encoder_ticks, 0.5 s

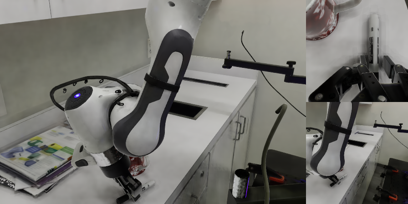R joints 23 35 -1 -121 -25 139 -30, 478 143 17, -12 -35 -93, -95 30 1, 35. Camera 119 638 544, 47 -80 -38, -86 -51 0
2307,2450,2038,677,1760,3625,1704,35

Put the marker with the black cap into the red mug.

2309,2452,2035,677,1758,3626,1704,0
